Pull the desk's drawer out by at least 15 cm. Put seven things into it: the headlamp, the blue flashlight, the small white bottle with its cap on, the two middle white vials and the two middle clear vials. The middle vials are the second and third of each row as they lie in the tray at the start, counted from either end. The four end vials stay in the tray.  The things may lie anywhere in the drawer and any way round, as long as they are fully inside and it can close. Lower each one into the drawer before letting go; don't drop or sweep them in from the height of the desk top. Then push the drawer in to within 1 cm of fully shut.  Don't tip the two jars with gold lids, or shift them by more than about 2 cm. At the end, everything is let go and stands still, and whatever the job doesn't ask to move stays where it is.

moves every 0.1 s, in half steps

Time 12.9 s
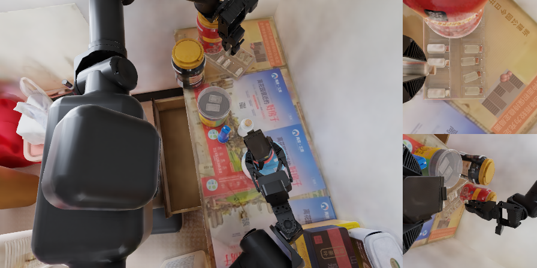C572 R546669296482535592588463531062e498677182 L533701405512598513576500435020e446619402

R407536514490466444490 L415398499513506492490
R409544511492466446490 L401410497513502492490e387392459
R412548509494464446490 L394418492510498489490e375420445
R416554506494462446490 L387436483506492489490
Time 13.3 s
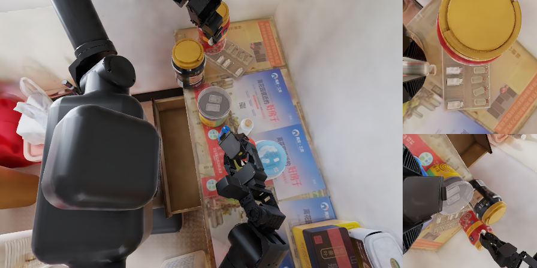C572 R528679299477549584555435552062e497676179 L513683404519596521576499435020e423596392

R419556502494460448490 L377448481506488489490
R421556500495458451490 L371472468500484490490
R425554499498458449490 L370486464498480490490e365498387
R432556496499456451490 L375506455496478489490e375520380
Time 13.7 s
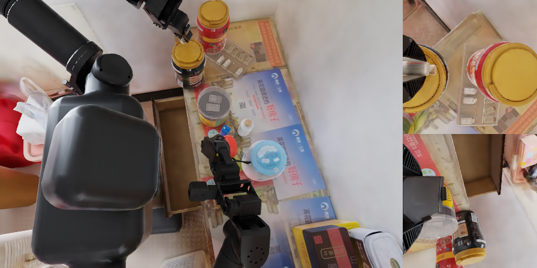C572 R512691298474561575508424564062e497676180 L487677399523594525583494445020e397590370

R434556494499454455490 L380520448494474489490
R442556495499454455490 L394550439487470490490
R442554497498452457490 L411574434484468487490
R444552496498450459490 L444598431482470487490e443582425
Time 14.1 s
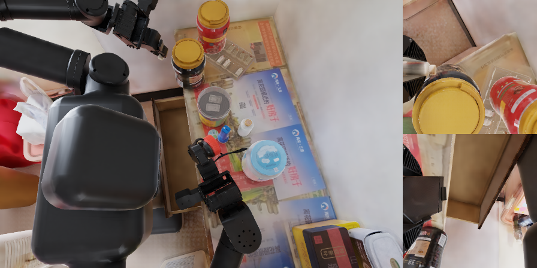C572 R499703297472571564461430560062e500676184 L466688388525594523592484464020e379598347

R444550494498448459490 L470610431479470489490e458592459
R447550492498448459490 L499618427477472489490
R447550492498448461490 L506622430479474491490
R447550492495448463490 L521624428479476491490
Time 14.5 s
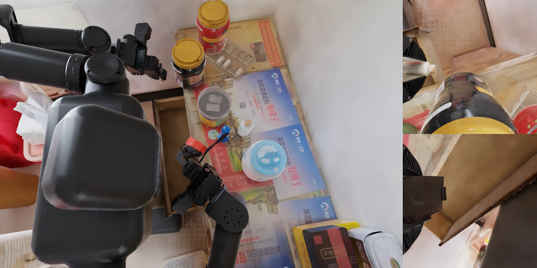C572 R489715295473581551423450539062e504677192 L464712377527595517596475485020e374618345

R445550492495446463490 L529624431479476493490
R451556491496446461490 L536624435483478495490e515620535
R455562489496446461490 L538624439486478498490e526624530
R467584491492450462490e515494547 L538626449490480500490
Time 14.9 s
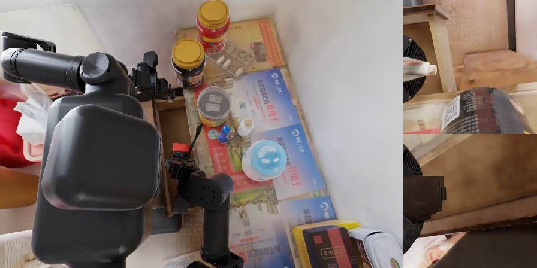C572 R481729293481590538403477506062e505679203 L470738366526596514596473503020e377643349

R475604494488452462490e517492547 L540626464491480503490
R491608491489464464490 L538614477495482503490
R491606495492476474490 L532602491500484502490
R491592495494488489490e514488514 L517588494500492502490e537556510
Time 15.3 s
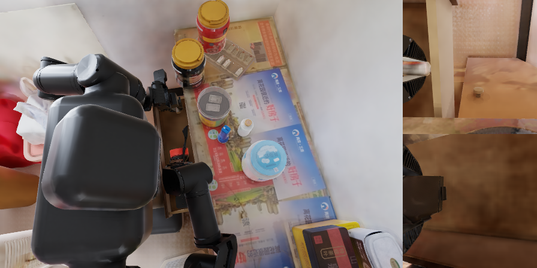C572 R479751293494595530401499485062e506679210 L476760363522596515596476515020e385664347

R488578496e519482509 L507576497e529532523
R509560493 L500554498
R501542494 L499538496
R500520498498500500514 L500520498502498500514
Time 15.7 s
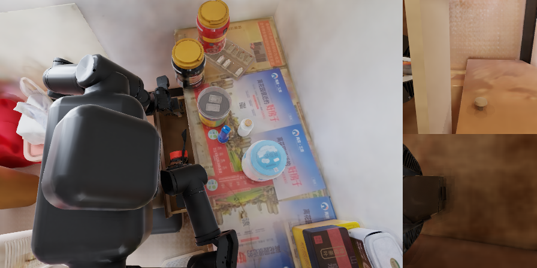C572 R479762292495596529401500484062e508677211 L477770363522596515596476515021e390669349

R500508498496500499509 L500508500504498501507
R498502500496500499506 L500504498e502500510
Le502496512
hold
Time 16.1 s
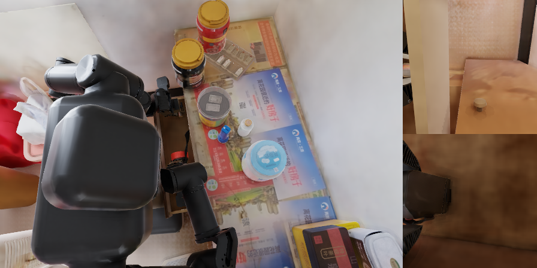C572 R479762292495596527401500483070e508677212 L477771363521596517596476516027e390670350

hold
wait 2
R500472500
R500442500
R501408506507508507500 L498476500
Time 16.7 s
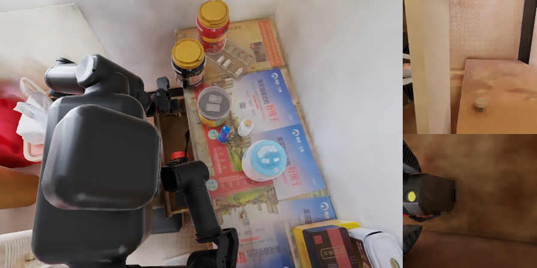C572 R478754292494596526401498485070e508676211 L477771363521596516596476516027e390669350

R501390504512514516500e534460465 L498454500
R510394503516530529500e538450437 L494434499
R520402501517540537500 L488424496
R521426497512544542500 L479410491500498502500e470442512
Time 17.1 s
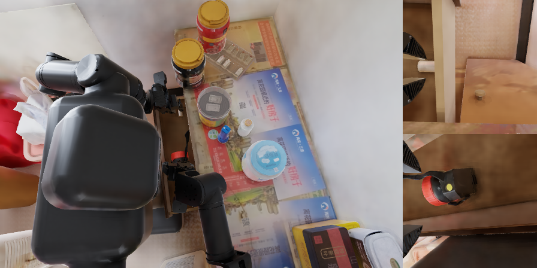C572 R478733292479590539403474506070e512670199 L475757362521596516596476517027e386662351

R522442503508546544500 L474402488e466432509
R524462502503548545500 L491396493498498500500
R528472500501548545500 L506396503
R530478501501546545500 L536404514501498494500
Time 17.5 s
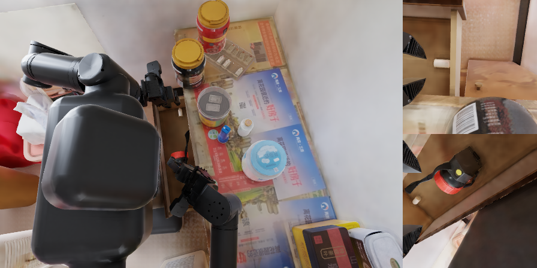C572 R482724293465579551425444534070e508670187 L474737361520597515596477519027e382654353

R532480501501546545500 L558412519503500492500
R535484499499548544500 L577420524504500488500
R535486499499546544500 L589428526502502486500
R535486499501546547500 L591432528502504486500
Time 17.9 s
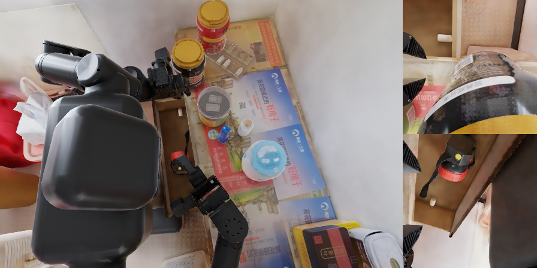C572 R489720293460565565463424553070e502671178 L488722365526595516594472518027e389660360

R536488499501546547500 L591430530504504484500
R537492497501544547500 L591430528506504485500
R536490499501544547500 L591434528506506485500e578516574
R539492498501544549500 L595440526508512485500e582498585
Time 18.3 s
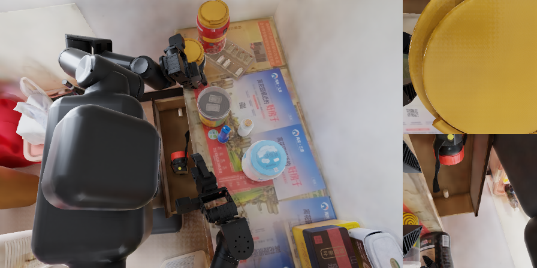C572 R496716294463549579510418556070e495672172 L506709371536592518592462513027e404666373

R537492497501544549500 L595444526510514489500
R541496496501542549500 L594454536511516494500
R537494497503540549500 L596462547514518498500e589456578
R541496498501542549500 L588478562516520504500e583432579
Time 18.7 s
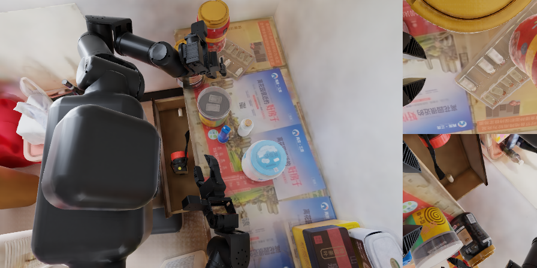C572 R505714294473536589556430545070e488673167 L525702378540590519591460498027e421661388

R541496498503542549500 L580490575517520509500
R538494502505538549500 L566506587516518513500
R538498500504538551500 L561514590516518515500e562428544
R542496504504538551500 L551524593516516517500e561422538
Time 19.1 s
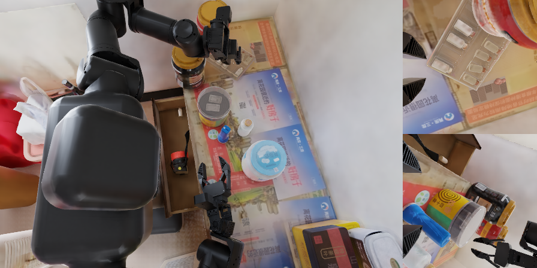C572 R514713295490526596588457521070e482675165 L539703394535591524593469481027e434648398

R540498506504538551500 L542530595515516519500
R540498516505534547500 L532538584509514518500
R535500523505532545500 L527538573508512515500
R531500537505526535500e483534530 L520534556506508511500
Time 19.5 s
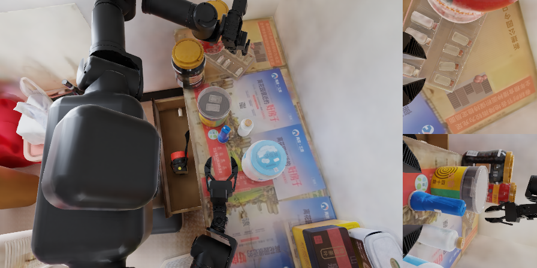C572 R523714298507522597599490495070e479678166 L547711410528592526593480470027e446635402

R523504548504520529500e488538541 L514530545507506509500
R513500532504510515500 L505518523503504507500
R502498510 L497508508
R502504498 L498504500
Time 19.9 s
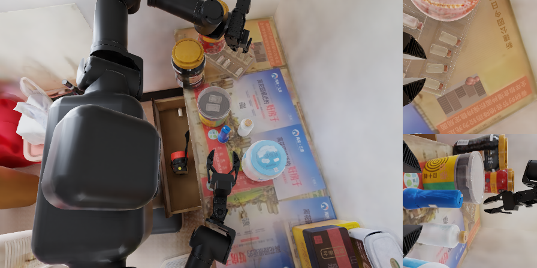C572 R525714303511521597599500489070e477682171 L548714414526593527593484468027e451630402

hold
hold
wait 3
L505526507
L512550514
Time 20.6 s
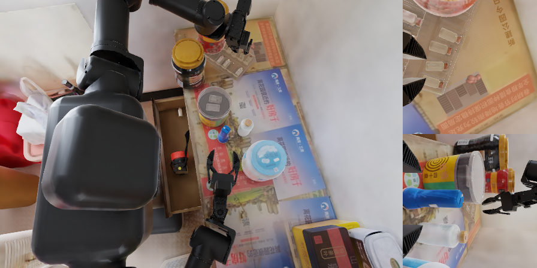C572 R525714303511521597599500489070e477682171 L550717414527593526593483467027e454627402

L509562524
L507564523
L503552519
L502538514
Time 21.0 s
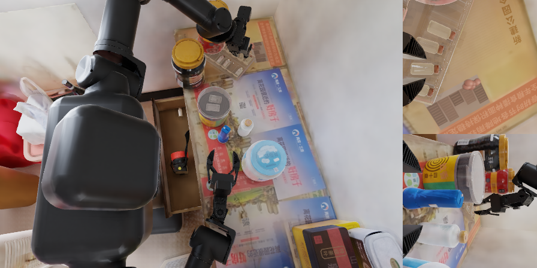C572 R525714303511521597599500489070e478682172 L552728418526593527593484467027e465622400

R502506527 L504520511
R504512553 L497514504e500514500
R502514569 L496508499502500500483e491518503
R506516570 L496506499504498499483
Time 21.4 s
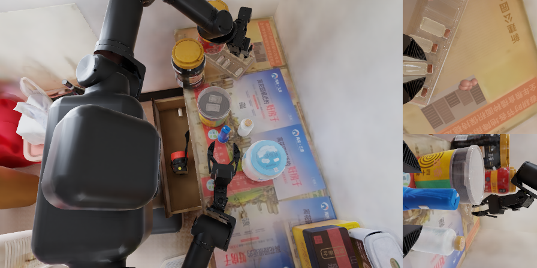C572 R526716314511521597599499489070e480686179 L553730419526592529593484467020e467623400

R505514561 L496504497500500500488
R506512552 L498502498496502501493
R503510531500502502460 L498496498496500501493
R502506516500502502460 L498488500498498502493
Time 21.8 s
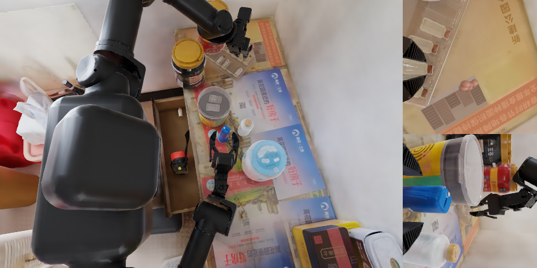C572 R527718323511521597599500489053e482689188 L552730419525593528593485467017e466623400

R499506504500500500460 L500490500
R498504502500500500472 L504494501e491510503
R498502500500500500480 Le491510503
R498502500500500502480
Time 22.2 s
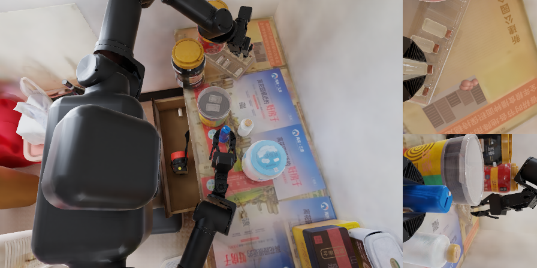C572 R528718323511520597599500489037e482689188 L552729419525593528593485467017e465624401

R498502500500500502480
hold
hold
hold
hold
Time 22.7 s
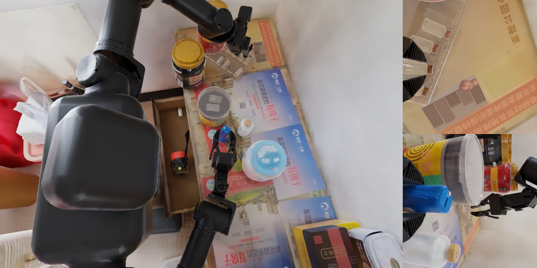C572 R527718323511520597599500489037e482689188 L552728419525593527593485467017e464624401

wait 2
R500480500 L500474502
R500458500 L500446502
R495444495494498499490 L504424484499498492490
R489444490490498500490 L501420466498494490490
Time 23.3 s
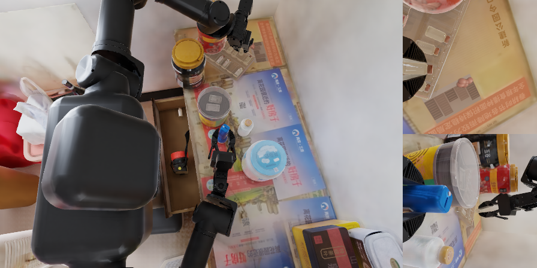C572 R526713322510526596599502489037e484688185 L551718418525593529594484469017e456627402

R467456477481496503490 L483428423494486483490
R447470466472494508490 L474430393494482475490
R434478458469494507490 L452448373488484474490
R428484455467492505490 L442454376488484474490
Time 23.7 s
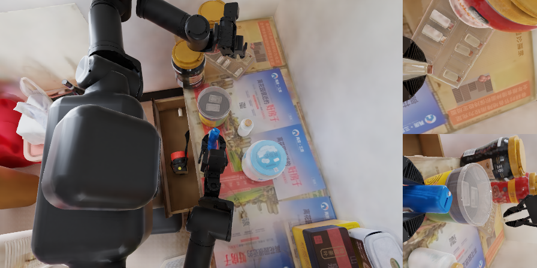C572 R513710314504548588599508491037e487684181 L542705399536589529593468483017e439638401

R423498448463490505490 L423468383487484478490
R425504444461490502490e510508526 L410480387485484481490
R428510443464488501490e506514537 L393502405483482489490
R428516443464488501490 L383518420484482496490
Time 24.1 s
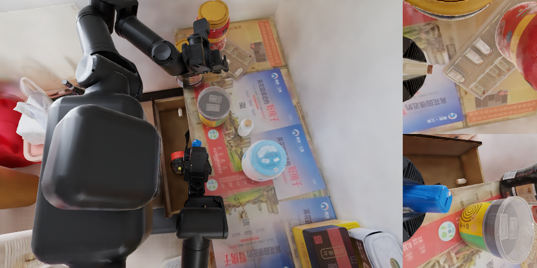C572 R497715300495573569600509497037e490684185 L524702380543586527590455500017e424646396

R441536436462488500490 L377542433483484504490
R448542442464486499490e572458517 L376558437484486510490
R472566429455488493490e589442515 L381568442487486516490e462488484
R477578424450488495490e574452529 L384578438487490520490e477492490
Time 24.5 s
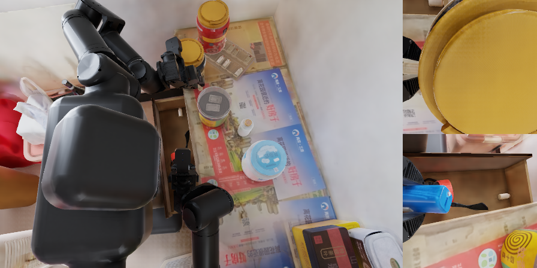C572 R485725287491589544600509504037e500679191 L500713369535591524591461513017e411648390

R483584427449488492490 L385582442492494523490
R488584431451488491490 L384582448496496528490
R493588436451486491490 L393594460500498528490
R501592438451486489490e555452577 L401600471504498527490e454550444
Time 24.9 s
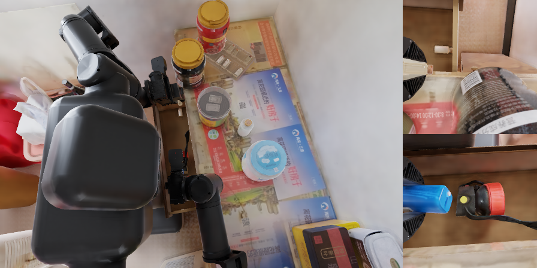C572 R481743273493599510599506511037e510673203 L478730360517595524596478516017e407653385

R507592456458488486490e540464585 L418614484508500528490e459562435
R515592470464490482490 L434622494512500528490
R508580487479496491490 L458614508512498526490
R505570495491498495490e491508535 L476604513511498524490
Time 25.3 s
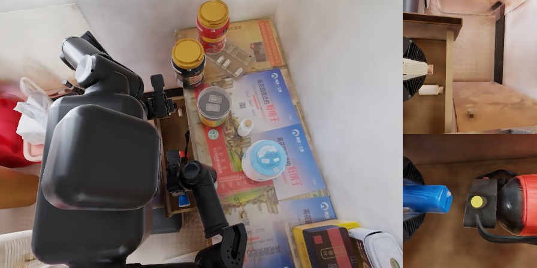C572 R482761268501599489599501516037e513671217 L465754360498595532599497516017e402665373

R500556498e499500522 L495588509508498513490e507556453
R504544501 L502578500e499540455
R506532501 L502556500
R500520502 L502538502
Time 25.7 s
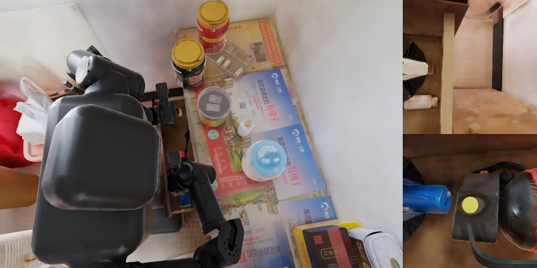C572 R483769267502599488599500517037e512672219 L465768361494594534599500517017e404674366

R501510504504502501514e508490503 L502520500502502498514
R501506504506502501514e513486496 L500508498504502501511
R506502501502500498512 L500502498502500500508
R504500501500500500505
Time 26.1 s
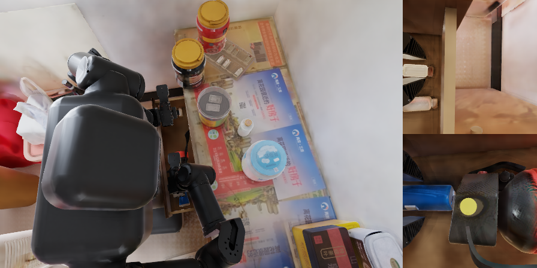C572 R482770268501599490599501517049e513671219 L464770361494593536599500516026e404675364

R504500501
R508498503
R506498503
hold
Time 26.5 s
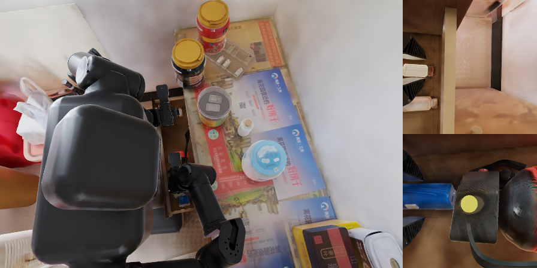C572 R483770268501599490599500517049e513671219 L465770361494593536599500516026e404675365

hold
hold
R500480502 L500468498
R500460502 L500436498
R501430492502502502500 L512402500494500489500
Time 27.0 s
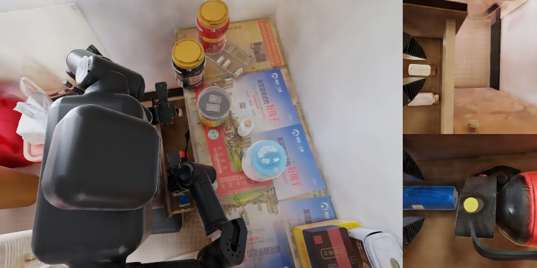C572 R482764267500599490599501516049e515668218 L465761360495594535599499517026e403671367

R501406482501504504500 L521384497487500478500
R503390464501504506500 L534374503485500476500e466416539
R504384448501504506500 L543372509485500478500e474414537
R512386433 L569378523490500474500
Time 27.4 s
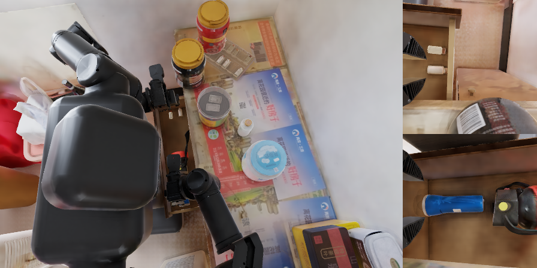C572 R481741258495599489599506512049e522656208 L474736361512596525597484518026e399656376

R519388430500498498500 L585390527492502474500
R518398434501496494500e525396443 L598402533496506475500
R517410440501494490500e518396448 L607408538498508473500
R510430447501494490500 L616412538502512476500
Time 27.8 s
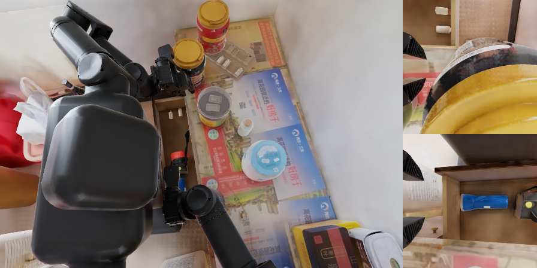C572 R484722245499599490599502515049e527637197 L493717367528594518594469516026e404648385

R506448460501496492500 L617412540507514479500
R501472478 L626420537510524485500
R501492494e502474498 L630430536512534490500
Re503480505 L623450555518544503500
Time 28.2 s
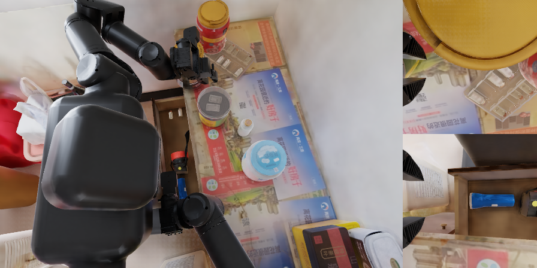C572 R485717242501599490599500516049e527630193 L517704372538591516593463493026e417647392

L608472573522550515500
L577496593520548525500
L552514601520544531500
L527530603517540533500e575444525
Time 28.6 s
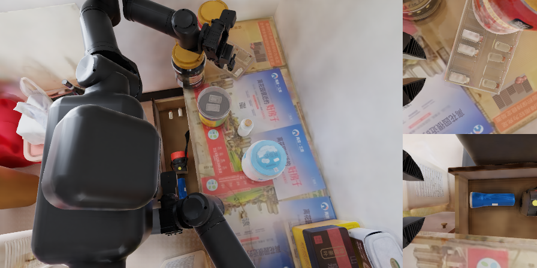C572 R485716242502599490599500516049e527629193 L531705389525595516588484456026e433639400

L515538599515538535500
L501546585511528532500
L500546569508522526500
L496528538504512513500
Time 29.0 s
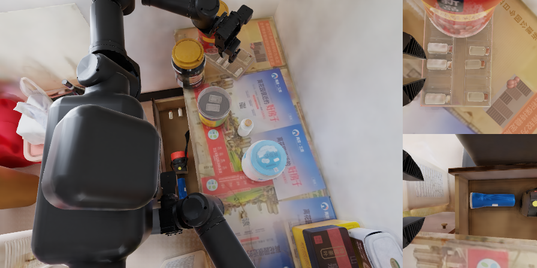C572 R485717242502599490599500516049e527629193 L533713404510598519579504438026e446631403

L498510514
hold
hold
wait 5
L501526506
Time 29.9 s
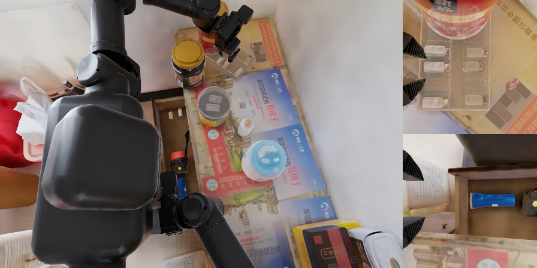C572 R485717242502599490599500516049e527629193 L533715405510598519578504438026e447630403

L502552510500502500500
L498564514
L500566514
L500552512
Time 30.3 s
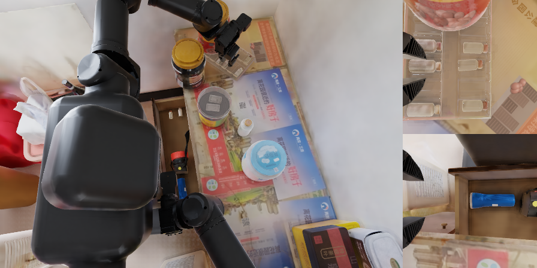C572 R485717242502599490599500516049e527629193 L534727407510598519577504437026e452630402

L497538510
L499522506
L499512504
L502504502502502500483
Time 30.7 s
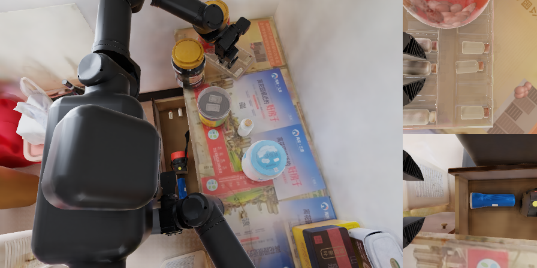C572 R485717242502599490599500516049e527629193 L534731408510598519577505437024e454629402

L500500502504502499483
L500500500500500500488
L498500498496498501491
L500494502498500502491
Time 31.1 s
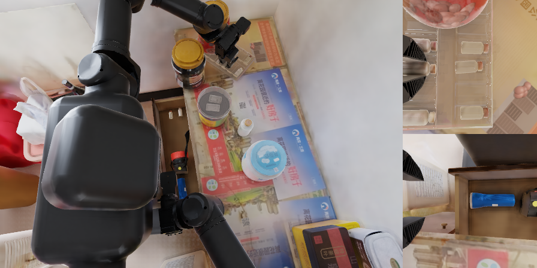C572 R485717242502599490599500516049e527629193 L534731408509598519577505436020e455629402

L502488502500500500491
L504488503
L504494501
L502496498
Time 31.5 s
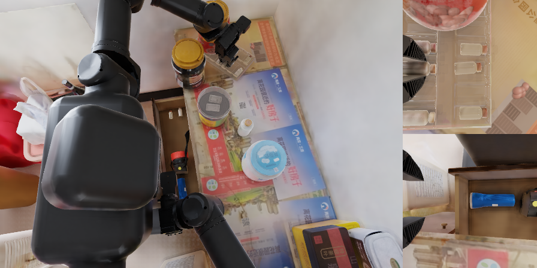C572 R485717242502599490599500516049e527629193 L534730409509598520577505437020e454629402

L502496498
L502498498
L502498500
L502498500
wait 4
L504472503
L505444505
L507424491497498493490
L504420474495498491490
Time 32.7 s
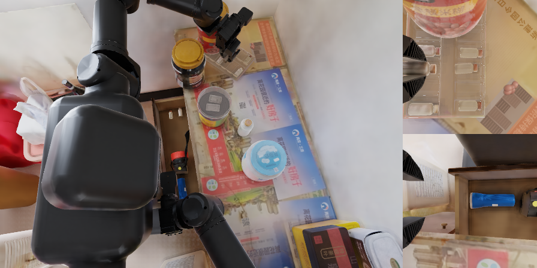C572 R485717242502599490599500516049e527629193 L534718408510598519578504438020e448630402

L491418438490496484490
L482414406487496480490
L466420390485494480490
L462424387485494478490
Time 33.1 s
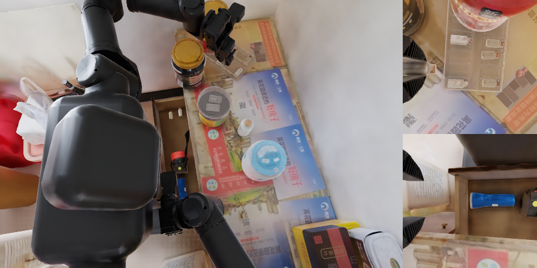C572 R485717242502599490599500516049e527629193 L528702390522597510581488442020e431637400

L448436389483492477490
L438442391483490479490
L413464404484482485490e391522445
L397484416485478490490e375506429
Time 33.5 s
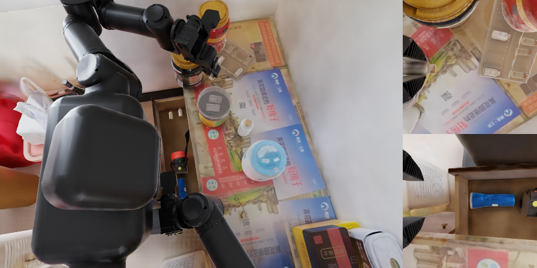C572 R485717242502599490599500516049e527629193 L513692370535594502584470454020e410645389

L385532446490474500490
L389564469491470507490
L396594476490468511490
L408608480494468513490e437468436
